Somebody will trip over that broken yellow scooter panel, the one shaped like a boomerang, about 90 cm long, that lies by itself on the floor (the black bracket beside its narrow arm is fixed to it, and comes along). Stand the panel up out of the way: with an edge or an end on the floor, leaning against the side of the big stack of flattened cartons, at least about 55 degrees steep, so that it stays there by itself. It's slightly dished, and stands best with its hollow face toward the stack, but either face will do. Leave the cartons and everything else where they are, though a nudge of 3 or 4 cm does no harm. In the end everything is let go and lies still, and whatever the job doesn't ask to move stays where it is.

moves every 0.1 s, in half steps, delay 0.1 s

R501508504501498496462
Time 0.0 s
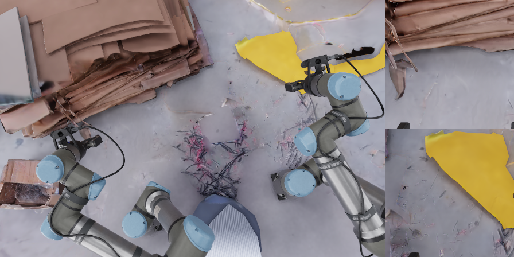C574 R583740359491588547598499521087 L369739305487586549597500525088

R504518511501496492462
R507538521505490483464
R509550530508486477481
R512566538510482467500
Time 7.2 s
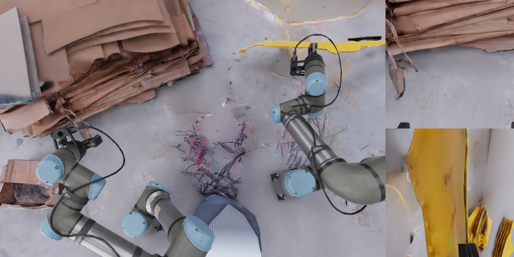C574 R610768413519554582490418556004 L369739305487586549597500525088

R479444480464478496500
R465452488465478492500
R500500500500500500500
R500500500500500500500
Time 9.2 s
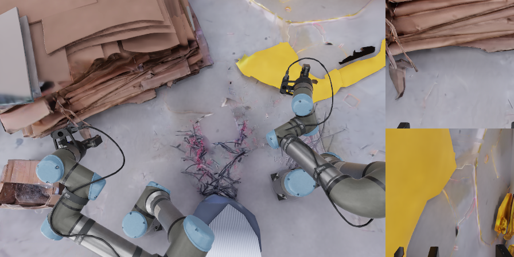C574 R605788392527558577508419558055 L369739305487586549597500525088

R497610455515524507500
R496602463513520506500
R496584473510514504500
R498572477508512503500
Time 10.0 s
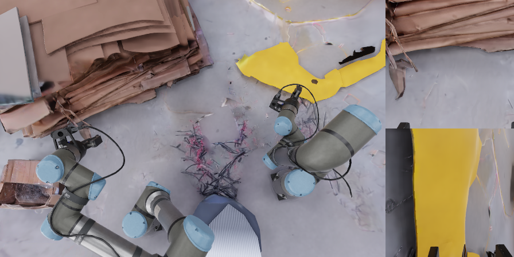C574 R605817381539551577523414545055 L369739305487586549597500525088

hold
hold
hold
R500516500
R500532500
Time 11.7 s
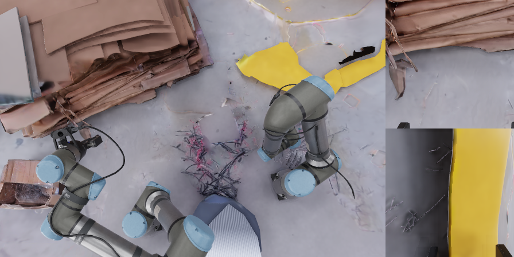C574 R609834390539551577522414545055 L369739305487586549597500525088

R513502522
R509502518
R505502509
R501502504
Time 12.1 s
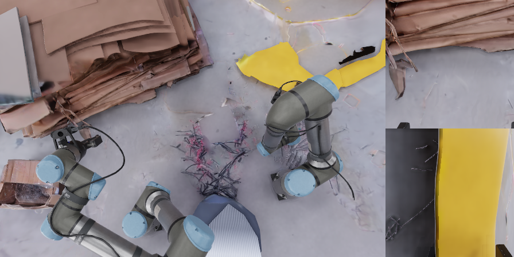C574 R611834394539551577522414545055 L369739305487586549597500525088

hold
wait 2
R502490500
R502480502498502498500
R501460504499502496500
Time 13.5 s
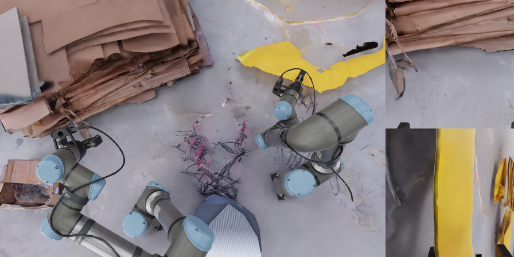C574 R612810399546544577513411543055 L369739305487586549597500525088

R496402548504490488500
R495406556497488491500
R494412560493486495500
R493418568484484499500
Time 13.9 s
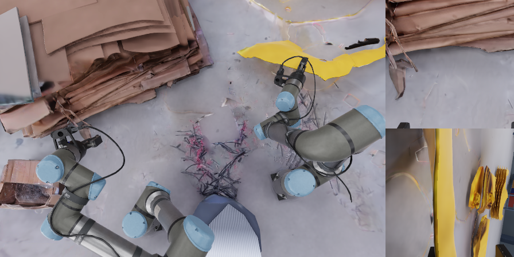C574 R610791410544539581503409542055 L369739305487586549597500525088

R494424570477482502500
R494434574473482506500
R494442572470482507500
R494450574470484509500
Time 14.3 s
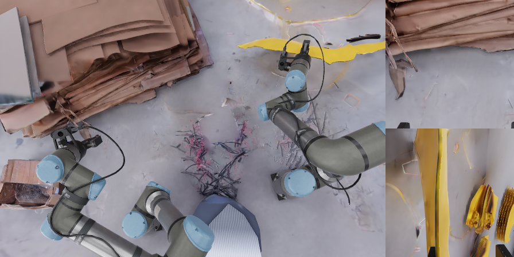C574 R609778423535551578499417555055 L369739305487586549597500525088

R495452576468484511500
R495460578470486511500
R495464580468486511500
R495470578470488509500
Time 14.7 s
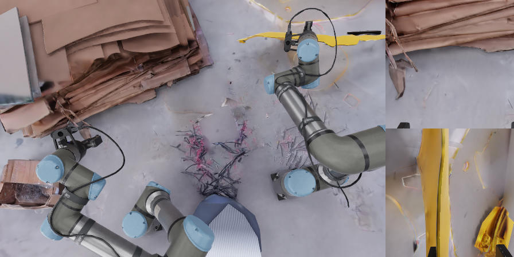C574 R608770437523568569498429571055 L369739305487586549597500525088

R495474576470490509500
R497484568474492508500
R498486562477494506500
R498492550481496505500
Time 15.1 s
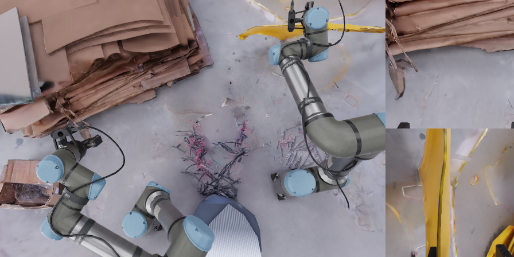C574 R607765450515581557497443582055 L369739305487586549597500525088

R499494542483496503500
R499496530489498504500
R500498524491498503500
R500500510
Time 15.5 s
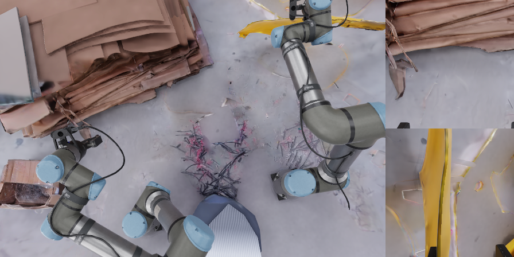C574 R607764457512586550497450587055 L369739305487586549597500525088

R499500504
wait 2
R506500499502500502500
R514500500503500507500
R526496500506498511500
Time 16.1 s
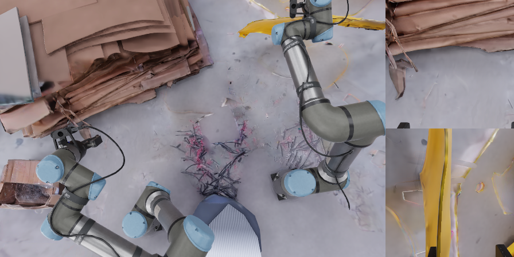C574 R607764459511587548497452587055 L369739305487586549597500525088

R532490501508496513500
R543486495509496518500
R548480492511496520500
R554476483511496522492
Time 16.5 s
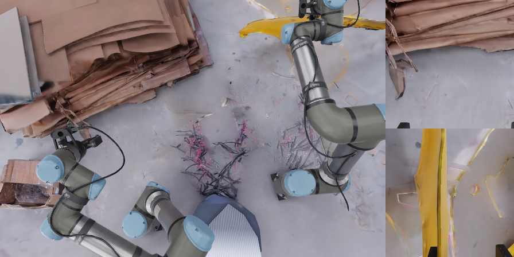C574 R614763459502585553500447585055 L369739305487586549597500525088

R552474480511496520492
R555478477511496522487
R555482475513496522494
R554490483513496522489
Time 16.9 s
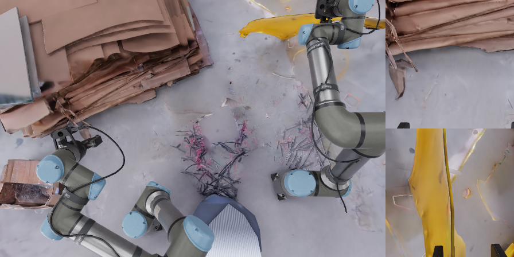C574 R623760455489581558506442582045 L369739305487586549597500525088

R552494490511498520494
R547498500511498520492
R544504501509498520500
R536502502508496515500
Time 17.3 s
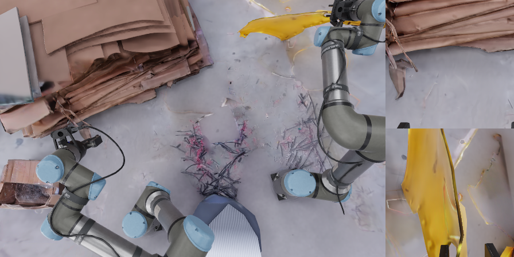C574 R633758453477574563513438577035 L369739305487586549597500525088

R532502501506498513500
R522498502505498509500
R516500501505500507500
R508500501502500502466
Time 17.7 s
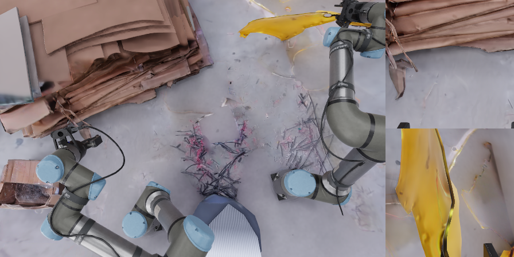C574 R638759454471570566517436575034 L369739305487586549597500525088

R504500501502500502466
R500502500500500502467
R500500500500500500484
R500500500500500500492
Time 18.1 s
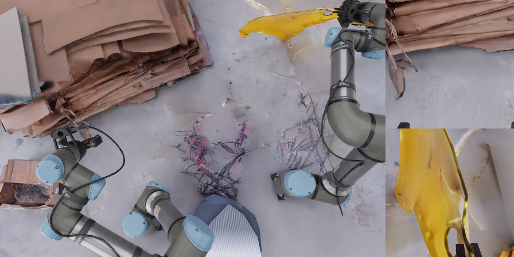C574 R638758454470569566517436575008 L369739305487586549597500525088

R500502500500500500492
R500502500500500500492
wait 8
R499490496
R497480493500498500492
R492466476500492500492
R486452463502486500492
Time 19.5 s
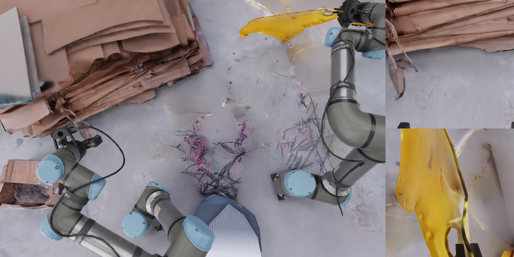C574 R638758453470569565517436575008 L369739305487586549597500525088

R477452441502480500492
R471460430502476498492
R471472430504476499492
R474478439504480499492
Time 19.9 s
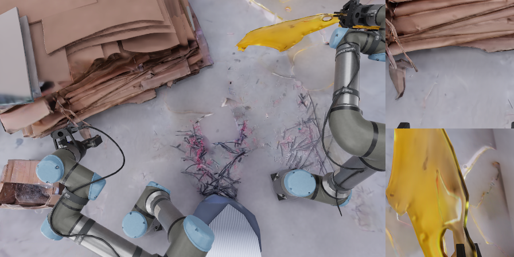C574 R634752442461569561507437577008 L369739305487586549597500525088

R481484458504486501492
R485486469502490500492
R492488485
R497490493
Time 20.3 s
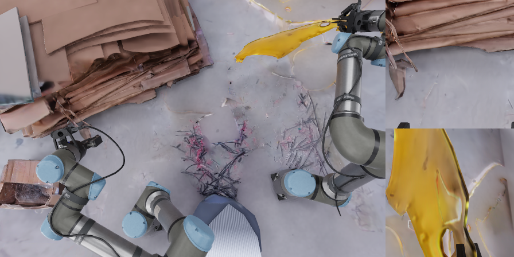C574 R631751435456569558500436577007 L369739305487586549597500525088

R500490500
R500490500
R500490500
R500490500
R500490500
R500492500
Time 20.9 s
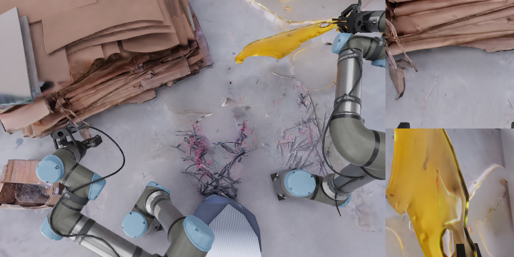C574 R630750434456569558500436577007 L369739305487586549597500525088

R500494500
hold
hold
hold
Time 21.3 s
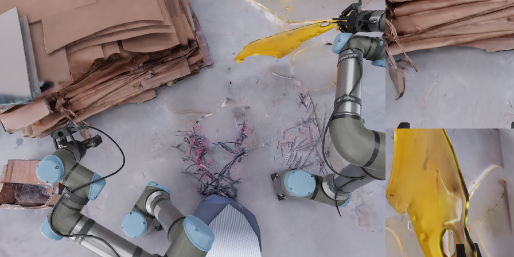C574 R630749434456568558500435576007 L369739305487586549597500525088

hold
R493500493500498500492
R485500483500496500492
R469500465500490500492
R457500454500486500492
R441500440500482500492
R428500433500482500492
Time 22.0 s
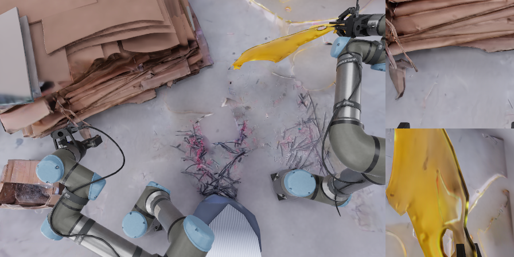C574 R625749428452568556495435576007 L369739305487586549597500525088

R411500426500482502492
R399496426500484502492
R390498429500486500492
R387496435500488500492
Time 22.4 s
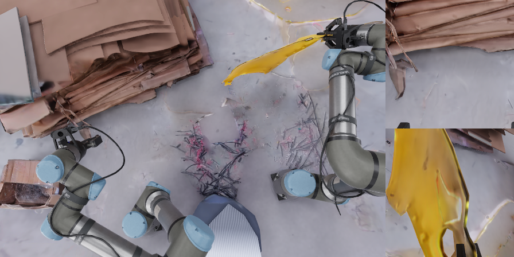C574 R609748414446568550487434574007 L369739305487586549597500525088

R384498442500490500492
R383498448500492500492
R380498452500494500492
R380498456
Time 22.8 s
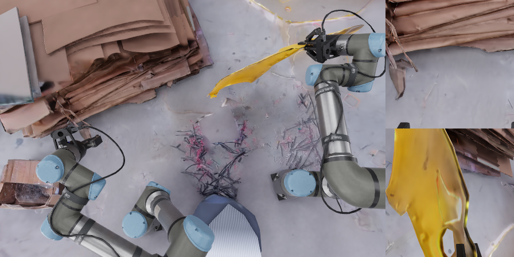C574 R588747404443567547483434573007 L369739305487586549597500525088

R377498457496496499492
R379498460
R379496462492498497492
R378496464493498495492
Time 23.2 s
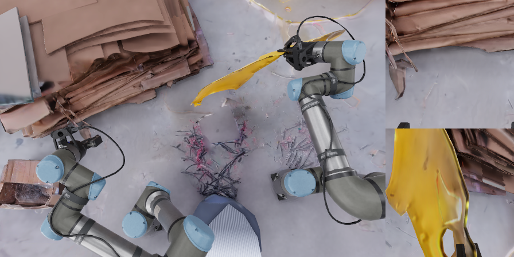C574 R566745396442568545481435574007 L369739305487586549597500525088

R376496465489498494492
R378496468489500494492
R376496467489500494492
R376498467489500494492
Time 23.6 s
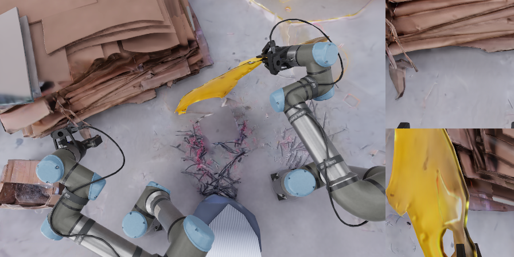C574 R543744390445573540478441577007 L369739305487586549597500525088

R375498469489500494492
R375500471489502494492
R375502473489502494492
R375504473489502494492
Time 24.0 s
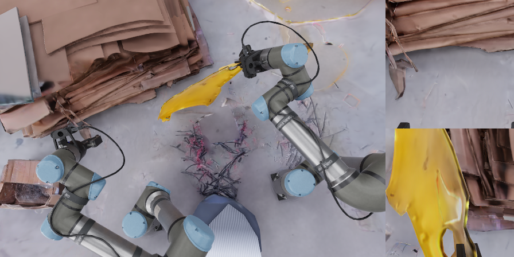C574 R523743385447576536477446581007 L369739305487586549597500525088

R374506477489502494492
R374508479489502492492
R373510481489502492492
R373512483489502492492
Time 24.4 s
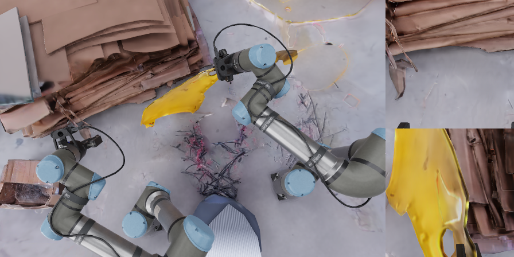C574 R498743380450581531476453585007 L369739305487586549597500525088

R373518485489504494492
R372520487489504494492
R372522489489504494492
R373520493489504494492
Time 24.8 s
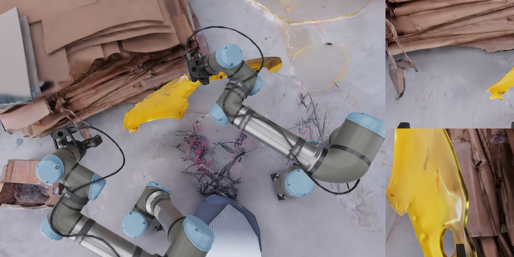C574 R477745377453584527476459588007 L369739305487586549597500525088

R379520496489506494492
R383520497489506494492
R397522499491506494492
R409520501493506495492
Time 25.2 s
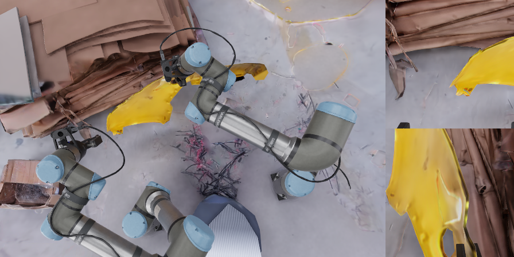C574 R452747376457587522478466592007 L369739305487586549597500525088

R427518500495504495492
R439516500495502495492
R457514501
R467512501496502497492
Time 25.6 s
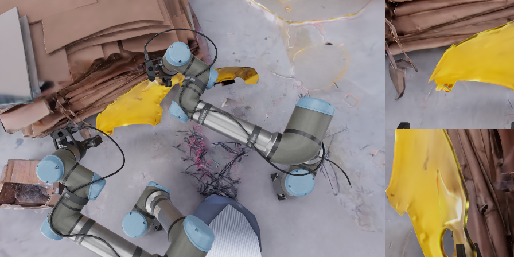C574 R440749377459589520479469593007 L369739305487586549597500525088

R484510497
R492508499
R498508498
R498506498
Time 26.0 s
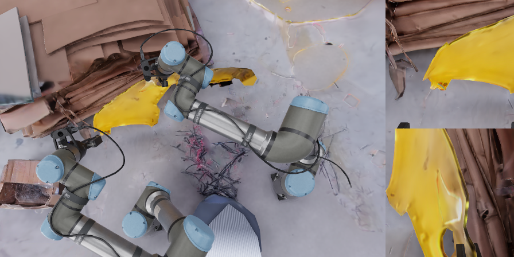C574 R437750377459589519480471594007 L369739305487586549597500525088

R498506498
R498506498
R498506500
hold
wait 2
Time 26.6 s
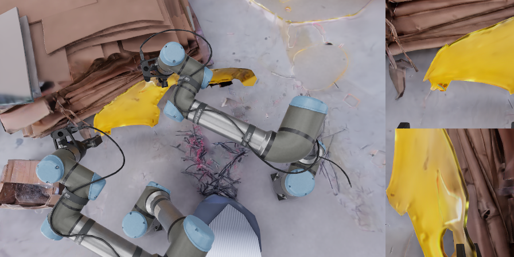C574 R436751377460590519480471594007 L369739305487586549597500525088

hold
R496508510502500500492
R491514519504500503492
R485522530508498503492
R486526534508498503492
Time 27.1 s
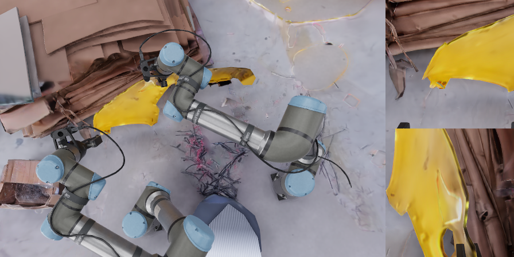C574 R435752378459589520480469593007 L369739305487586549597500525088

R489526531506498503492
R491524527
R492520521
R493518517
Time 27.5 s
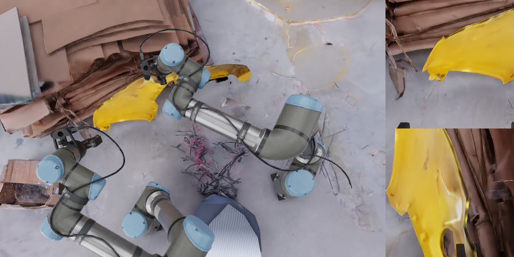C574 R433756384457588523480466592007 L369739305487586549597500525088

R493510517498498500492
R495510517496498497492
R495506517494500497492
R497508516494500497492
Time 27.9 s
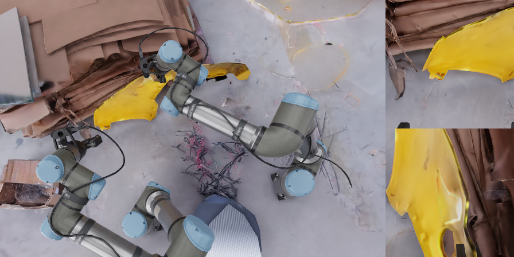C574 R431759386458588521479468592007 L369739305487586549597500525088

R498506510
R501504504
hold
hold
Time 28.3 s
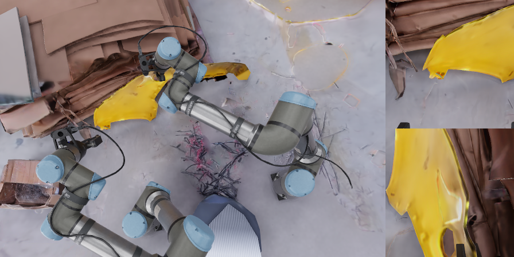C574 R431759388459589519478470593007 L369739305487586549597500525088

R502500500500500500540
R502500500500500500540
R502500500500500500540
R502498500500500500527
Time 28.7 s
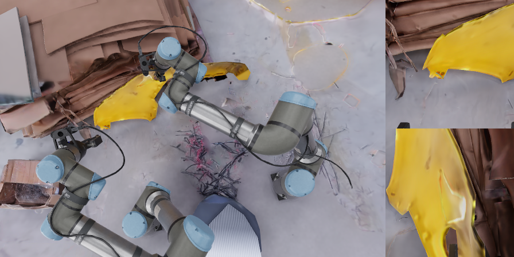C574 R431759388459589519478470593020 L369739305487586549597500525088

R502496500500500500514
R502496500
R502494500
R502496500
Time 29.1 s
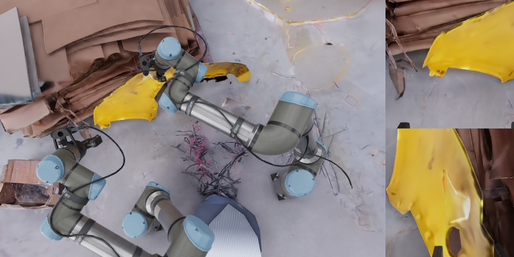C574 R431759388459589519478470593048 L369739305487586549597500525088

R504488499
R509480495
R518464491
R522452487
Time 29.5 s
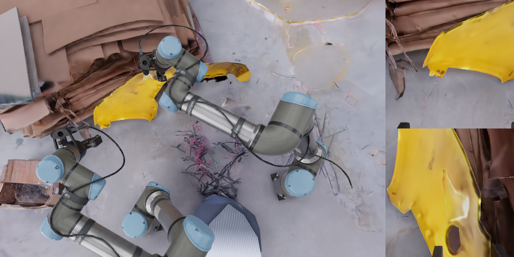C574 R432757387459589519478470593048 L369739305487586549597500525088

R531442475
R536438463
R544436442
R546438433
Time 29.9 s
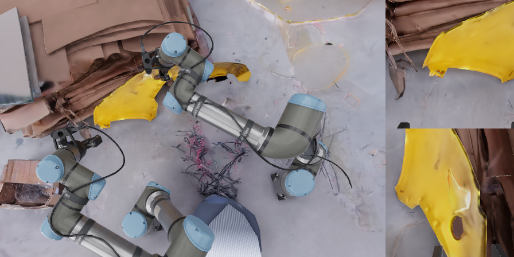C574 R438746382459589519478470593048 L369739305487586549597500525088

R541448434
R536456441
R525472458
R519478469
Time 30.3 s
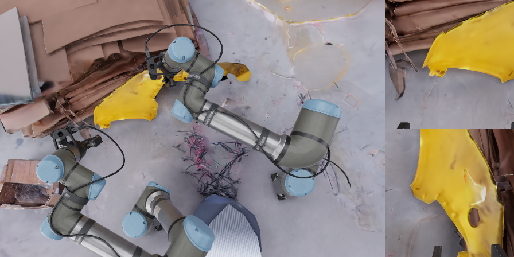C574 R446737371459589519478470593048 L369739305487586549597500525088

R508492487
R503496494
hold
hold
